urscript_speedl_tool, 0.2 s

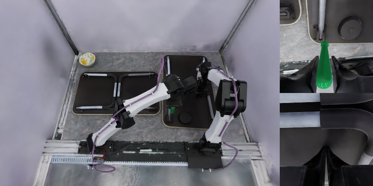R 355 921 465, 0 100 8, 100 1 -9, 0. L 151 775 332, 10 96 25, 100 -10 -2, 22. Camera 944, -3 88 47, 100 3 0

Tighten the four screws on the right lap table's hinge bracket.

speedl(in_tool([-0.001, 0.000, 0.003, 0.00, 0.00, 0.00]), a=5) # right
rq_move(255) # right
speedl(in_tool([-0.004, 0.002, 0.017, -0.01, 0.02, 0.08]), a=5) # left
rq_move(255) # left
